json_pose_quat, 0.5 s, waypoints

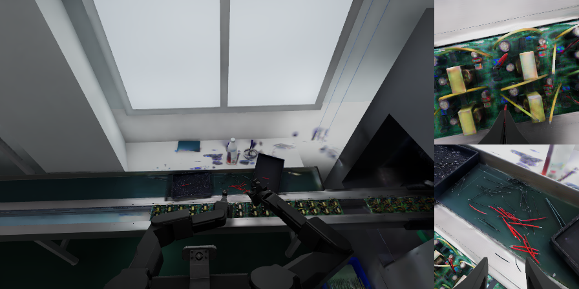R 534 -239 99, 69 48 -53, 57 -82 0, 33. L 453 -90 20, 30 -7 -95, -19 -98 1, 0. Camera -109 -54 1141, 70 -1 -72, -3 -100 -2
{"right": {"position": [0.534, -0.239, 0.099], "rotation": [0.146, -0.836, -0.261, -0.460], "gripper": 0.033}, "left": {"position": [0.453, -0.090, 0.020], "rotation": [0.020, 0.983, -0.096, 0.157], "gripper": 0.000}}

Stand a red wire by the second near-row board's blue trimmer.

{"right": {"position": [0.534, -0.240, 0.099], "rotation": [0.145, -0.836, -0.261, -0.460], "gripper": 0.034}, "left": {"position": [0.450, -0.090, 0.016], "rotation": [0.019, 0.983, -0.097, 0.155]}}
